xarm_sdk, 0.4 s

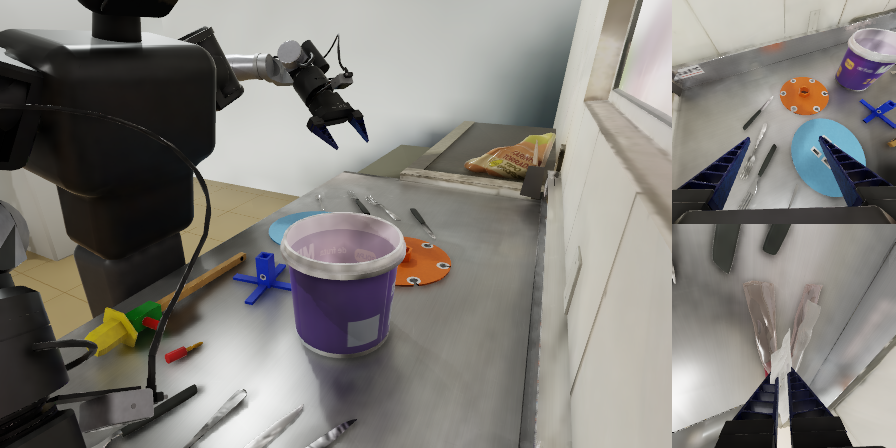R 468 -453 73, 46 -14 -87, 87 24 43, 13. L 244 426 202, 76 -29 -59, -37 -93 -2, 103. Camera 666 -477 424, -42 81 -41, 89 46 0
right.set_servo_cartesian([468.2, -452.9, 73.3, 154.0, 13.4, 98.7])
right.set_gripper_position(105)
left.set_servo_cartesian([244.2, 426.0, 202.4, -177.8, -54.0, -23.4])
left.set_gripper_position(850)

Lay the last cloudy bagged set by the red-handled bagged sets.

right.set_servo_cartesian([467.6, -453.6, 54.1, 154.0, 13.6, 98.8])
right.set_gripper_position(0)
